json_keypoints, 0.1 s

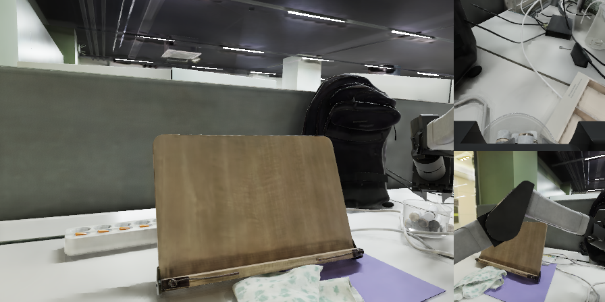R 474 -497 94, 34 -81 -48, -90 -43 9, 35. Camera -9 322 281, 91 -41 -10, -40 -91 3
{"arm": {"points": [433.6, -399.6, 151.4, 499.1, -485.0, 91.6, 449.8, -508.5, 96.3]}}

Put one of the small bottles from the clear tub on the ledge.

{"arm": {"points": [436.2, -397.7, 138.6, 499.6, -482.4, 75.9, 451.2, -505.6, 81.5]}}
